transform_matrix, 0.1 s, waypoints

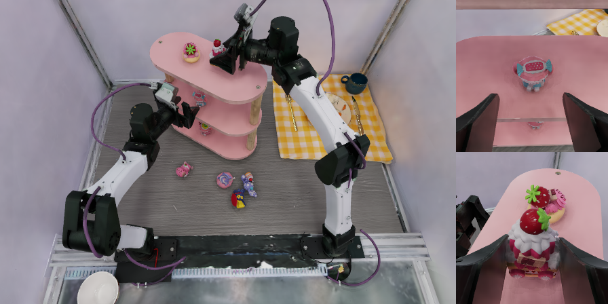R 456 55 419, 34 94 -1, 94 -34 2, 48. L 412 161 257, 83 -55 -4, -55 -84 0, 69. Camera -174 26 955, 50 0 -87, -1 -100 -1
right matrix: -0.012 0.941 0.339 0.456 0.019 -0.338 0.941 0.055 1.000 0.018 -0.014 0.419; gripper: 0.048
left matrix: 0.036 -0.549 0.835 0.412 -0.025 -0.836 -0.549 0.161 0.999 -0.001 -0.044 0.257; gripper: 0.069

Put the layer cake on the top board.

right matrix: -0.052 0.939 0.339 0.459 0.007 -0.339 0.941 0.061 0.999 0.051 0.012 0.415; gripper: 0.004
left matrix: 0.029 -0.623 0.782 0.428 -0.034 -0.782 -0.622 0.152 0.999 -0.009 -0.044 0.253; gripper: 0.070
